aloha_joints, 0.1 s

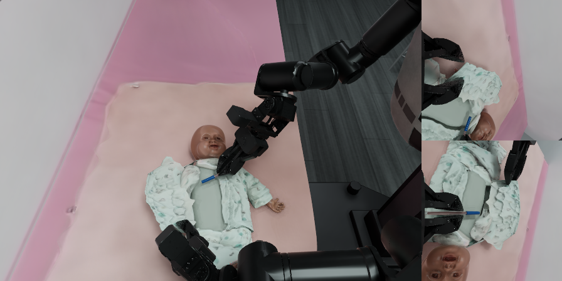R joints -27 -6 32 -99 -51 70 -39, 522 26 107, 59 24 -77, 38 -93 0, 7. L joints -48 27 -31 -44 22 25 -53, 649 205 98, 46 -69 -56, -70 -67 25, 39. Camera 536 522 855, 2 -64 -77, -100 -1 -1
[-0.834, 0.465, -0.535, -0.768, 0.388, 0.429, -0.918, 0.43, -0.475, -0.108, 0.554, -1.736, -0.890, 1.223, -0.684, 0.08]

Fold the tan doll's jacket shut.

[-0.834, 0.465, -0.535, -0.768, 0.388, 0.429, -0.918, 0.44, -0.473, -0.112, 0.557, -1.745, -0.887, 1.210, -0.683, 0.00]
